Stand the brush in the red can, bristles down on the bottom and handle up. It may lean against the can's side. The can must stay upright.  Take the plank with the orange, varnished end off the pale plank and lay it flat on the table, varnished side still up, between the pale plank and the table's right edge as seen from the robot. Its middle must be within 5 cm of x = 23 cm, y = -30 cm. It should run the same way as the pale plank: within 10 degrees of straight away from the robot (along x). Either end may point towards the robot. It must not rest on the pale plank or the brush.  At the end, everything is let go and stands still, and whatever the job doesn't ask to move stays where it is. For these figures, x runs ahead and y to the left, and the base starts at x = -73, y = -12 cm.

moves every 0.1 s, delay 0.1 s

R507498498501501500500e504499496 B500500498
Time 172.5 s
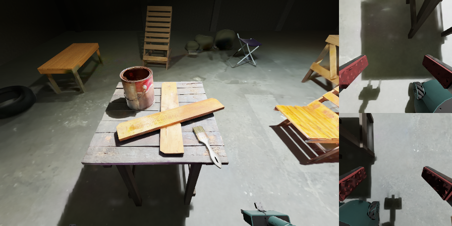C543 R605714302501590544600499500086e611633198 L399719280499590544600502499086e395629178 E500542

R527492490503505499500e515495485 L497501498
R554483482505509498500e530488471 L497501498
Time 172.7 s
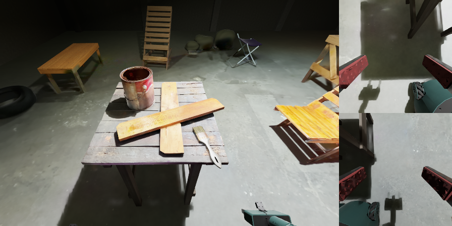C543 R610712301503589546600499496086e614632195 L399719280499590544600502499086e395629178 E500542

R575470475508511496500e543478460 L498500499
R584452472511511496500e553466452 L498500499
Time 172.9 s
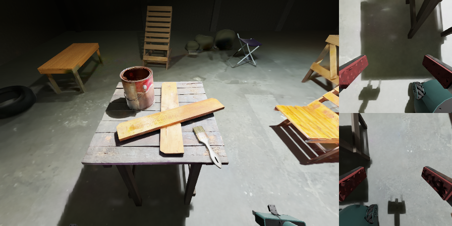C543 R626706297509585551599497486086e623627187 L399719280499590544600502499086e395629178 E500542

R581434474513509496500e560453450 L498500499
R566419481514505497500e563440455
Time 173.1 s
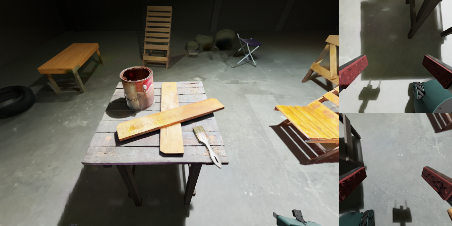C543 R644692291516580559597497477086e635618178 L399719280499590544600502499086e395629179 E500542

R542408490514499499500e562429463
R512405498513493503500e558421475
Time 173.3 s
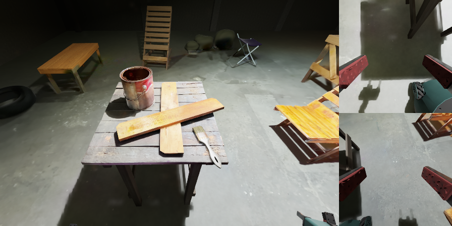C543 R654673290517572567597500476086e648604170 L399719280499590544600502499086e395629179 E500542

R483410504511488506500e552419488
R459421505508485509500e545423501
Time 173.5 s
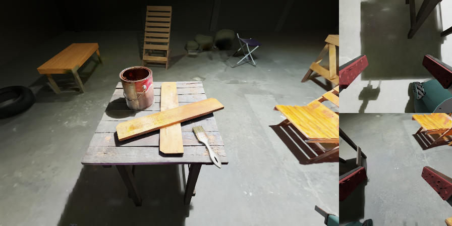C543 R652652291508566575598506484086e659587167 L399719280499590544600502499086e395629179 E500542

R444435503504484511500e536431511
R440450500501485511500e528444517
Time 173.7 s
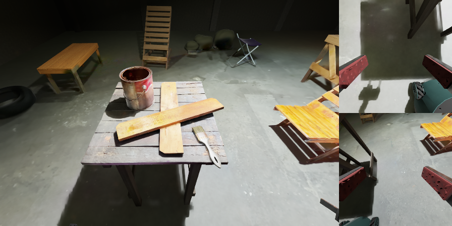C543 R641638292494563577599515495086e667573169 L399719280499590544600502499086e395629178 E500542

R448466497500488509500e519460517
R467482496499493505500e510477511
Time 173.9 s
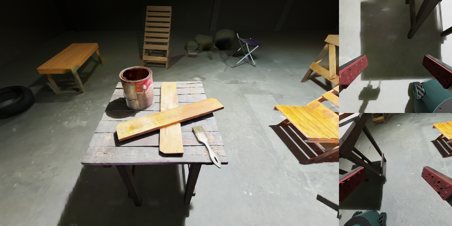C543 R629629292482562577597523504086e671564172 L399719280499590544600502499086e395629178 E500542

R487494497499497502500e504491505
R496500498
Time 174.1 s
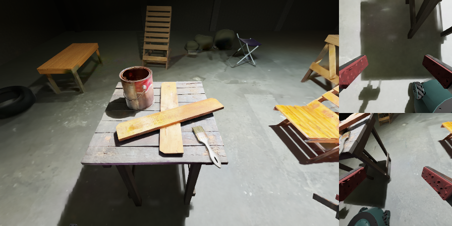C543 R626627291480562576597524506086e673562173 L399719280499590544600502499086e395629178 E500542

R498501498
R498501499
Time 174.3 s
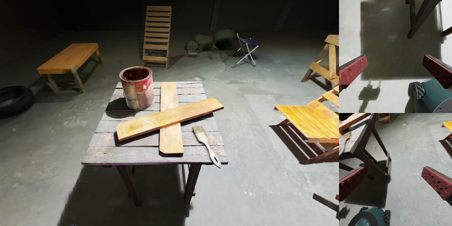C543 R626628291480562576597524506086e673561173 L399719280499590544600502499086e395629178 E500542

R498501499
R498501498
R499501499
hold
Re501498502
R502501500498500499500e504494506
R504503500497500497500e507489512
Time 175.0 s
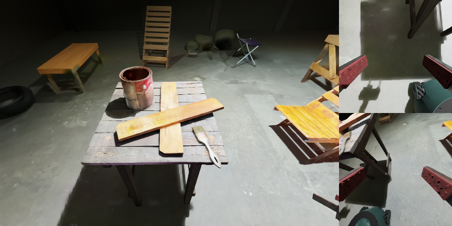C543 R626628291480563575597524506086e673560175 L399719280499590544600502499086e395629178 E500542

R506504501496500497500e510484517
R509505502494500496500e511480523
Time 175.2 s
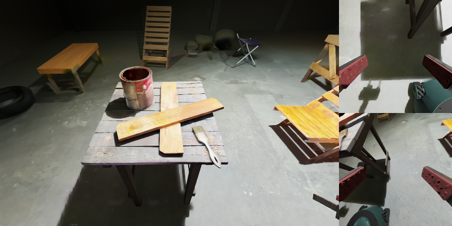C543 R627629291481565573597522506086e675557178 L399719280499590544600502499086e395629178 E500542

R511505504494501494500e512476530
R511505505494501493500e512472536
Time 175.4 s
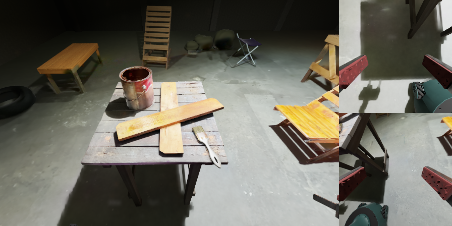C543 R630630292485569570598518503086e678552184 L399719280499590544600502499086e395629178 E500542

R512504507494501492500e511469541
R512502510494502492500e508466547
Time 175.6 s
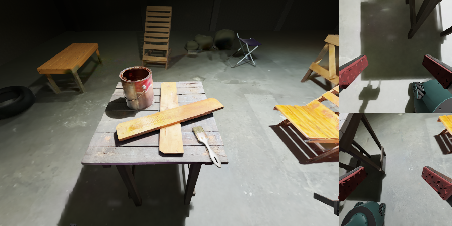C543 R632631293489573567599513501086e680545192 L399719280499590544600502499086e395629178 E500542

R511501513494501491500e504465553
R509499516496501489500e499464557
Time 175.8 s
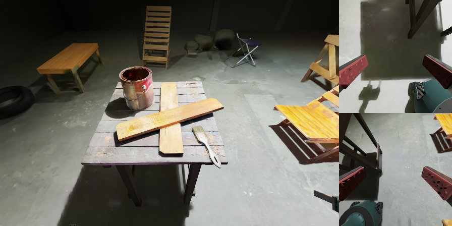C543 R635631296495577564600507500086e681538203 L399719280499590544600502499086e395629178 E500542

R506496519498501489500e493464561
R501494522499500489500e487466563
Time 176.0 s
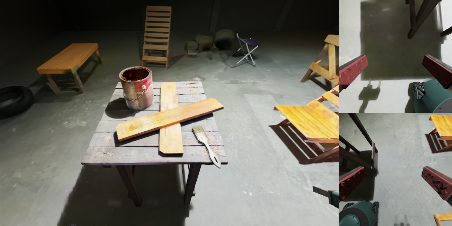C543 R636631300502578562600499498086e679530216 L399719280499590544600502499086e395629178 E500542

R498490527501500490500e480468565
R490491529502499491500e472471567
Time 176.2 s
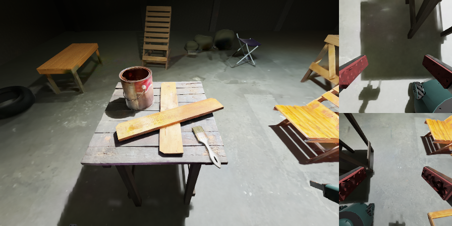C543 R636628306508577563600492497086e675523229 L399719280499590544600502499086e395629178 E500542

R483490531504498491500e465474568
R474489532506497492500e458479566
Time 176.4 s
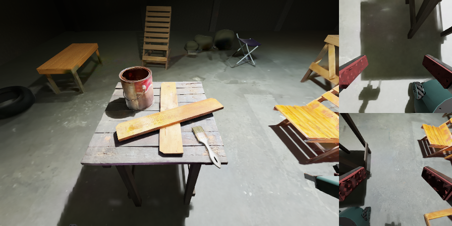C543 R633626312513575565599485497086e668518243 L399719280499590544600502499086e395629178 E500542

R466489532507496494500e452483563
R459490530507494496500e446486558
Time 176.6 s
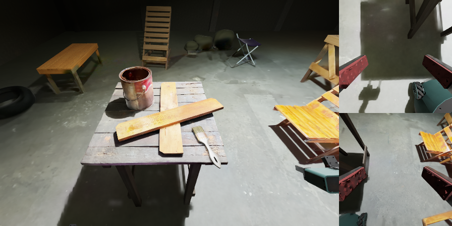C543 R626624318515571569598481498086e658514256 L399719280499590544600502499086e395629178 E500542

R451492527508493498500e442491553
R445493524509492499500e439496548
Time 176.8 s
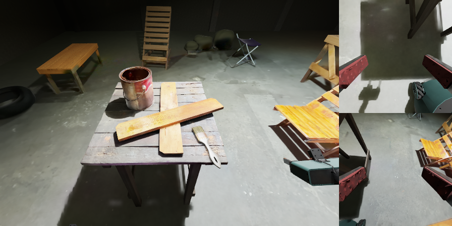C543 R617622324513566574598480501086e646512267 L399719280499590544600502499086e395629178 E500542

R440495519509491501500e437500541
R436496513508491504500e436502534
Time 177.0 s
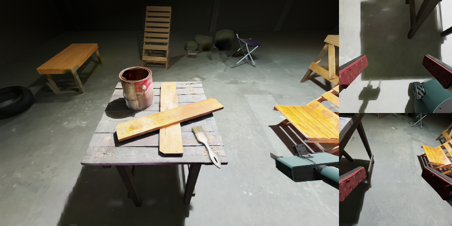C543 R605621328508561579598480505086e633511276 L399719280499590544600502499086e395629178 E500542

R434497507507490505500e437504527
R434498502506490506500e440507521
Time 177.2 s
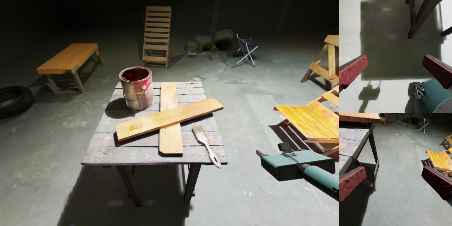C543 R591620330501557582598484510086e620512282 L399719280499590544600502499086e395629178 E500542

R435500498505490507500e443508516
R439500494505491507500e447509511
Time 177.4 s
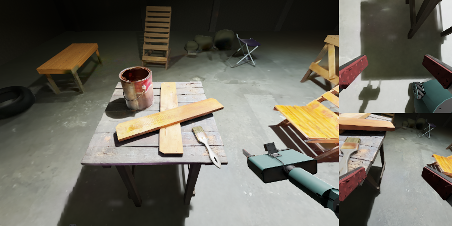C543 R577619329492553584598488516086e608514285 L399719280499590544600502499086e395629178 E500542

R444500490504491507500e452510507
R450501488502492507500e458508503
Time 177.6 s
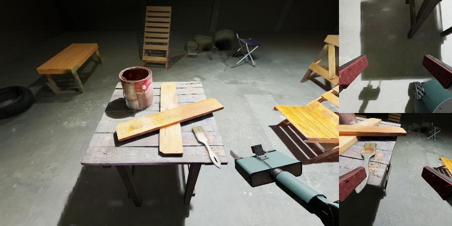C543 R566619327484550585597493522086e598515286 L399719280499590544600502499086e395629178 E500542

R458501488502493506500e465507501
R466501489501494505500e472507500
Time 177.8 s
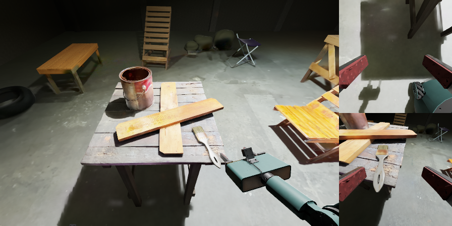C543 R557619325478548585596497527086e590517287 L399719280499590544600502499086e395629178 E500542

R475501491500496504500e481504499
R485500495500498503500e489503499
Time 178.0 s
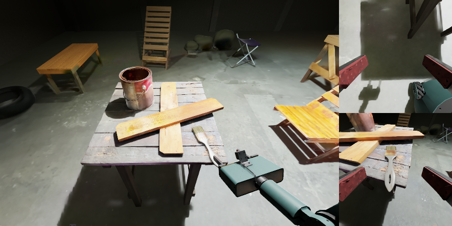C543 R552619323474547584595499530086e586518287 L399719280499590544600502499086e395629178 E500542

R494500498e495502500
R498500499
